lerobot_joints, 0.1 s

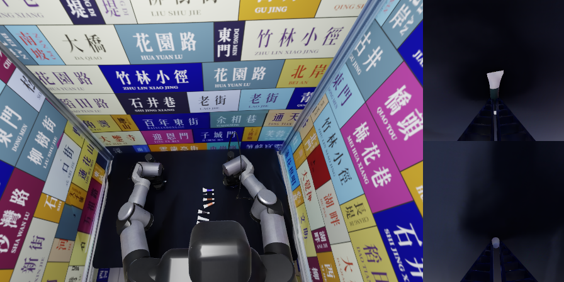R joints -73 -20 60 -34 -70 76 -71, 455 -146 20, -1 0 -100, 15 -99 0, 10. L joints -59 34 -35 -36 57 71 -14, 503 294 22, 10 1 -100, 99 13 10, 5. Camera 45 -12 1314, 49 -1 -87, -3 -100 -1
{"right_j1.pos": -72.9, "right_j2.pos": -19.9, "right_j3.pos": 59.8, "right_j4.pos": -33.6, "right_j5.pos": -69.5, "right_j6.pos": 76.0, "right_j7.pos": -71.2, "right_grip.pos": 10, "left_j1.pos": -59.5, "left_j2.pos": 34.3, "left_j3.pos": -35.0, "left_j4.pos": -35.6, "left_j5.pos": 57.0, "left_j6.pos": 70.8, "left_j7.pos": -13.5, "left_grip.pos": 5}

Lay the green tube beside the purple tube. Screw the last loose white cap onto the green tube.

{"right_j1.pos": -71.7, "right_j2.pos": -27.0, "right_j3.pos": 58.9, "right_j4.pos": -51.7, "right_j5.pos": -70.0, "right_j6.pos": 79.9, "right_j7.pos": -63.5, "right_grip.pos": 4, "left_j1.pos": -53.3, "left_j2.pos": 41.0, "left_j3.pos": -33.7, "left_j4.pos": -57.6, "left_j5.pos": 57.6, "left_j6.pos": 76.2, "left_j7.pos": -22.6, "left_grip.pos": 3}
